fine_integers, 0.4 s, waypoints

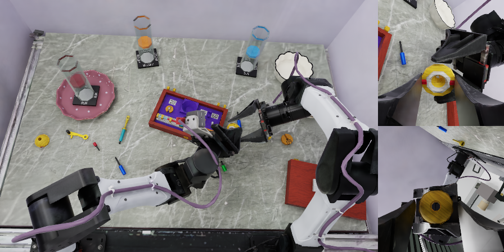R 311 -153 150, -11 86 -50, -79 -38 -48, 56. L 301 -135 159, 88 -45 -14, -19 -61 77, 43. Camera 11 12 851, 40 -4 -92, 1 -100 5
31085,-15339,15009,-19695,9005,6674,5608,30127,-13472,15946,18599,3903,12866,4268

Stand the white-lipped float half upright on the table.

31489,-18051,15733,-20323,9161,6415,5582,29957,-12701,15846,18868,3980,12676,2880
